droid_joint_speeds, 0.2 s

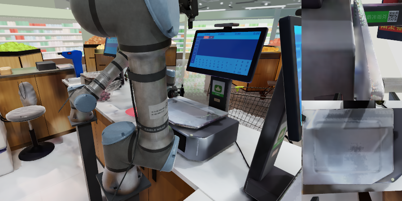R joints -52 -76 -69 -119 86 35, 361 -236 549, 12 1 -99, 4 -100 -1, 87. L joints -89 -141 -71 -154 28 96, 528 -36 138, -46 -89 5, 3 5 100, 55. Camera -193 -830 522, 51 79 -35, 84 -55 -1

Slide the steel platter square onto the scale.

[0.00, 0.00, 0.00, 0.00, 0.00, 0.00, 0.00, 0.11, 0.12, -0.20, 0.16, 0.02, -0.07, 0.37]
